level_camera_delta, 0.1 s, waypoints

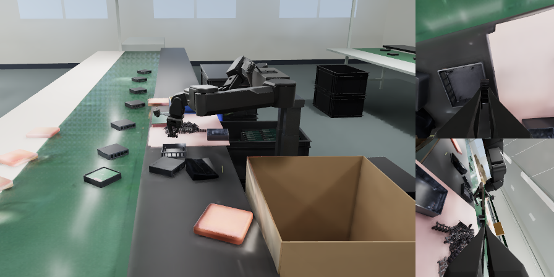R -5 494 1921, -49 4 -87, -34 -93 15, 2. L -164 576 1631, -19 98 1, 12 2 99, 11. Camera 650, 0 34 94, 100 0 0

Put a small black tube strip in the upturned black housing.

R500500500500500500498 L506502496501495499489
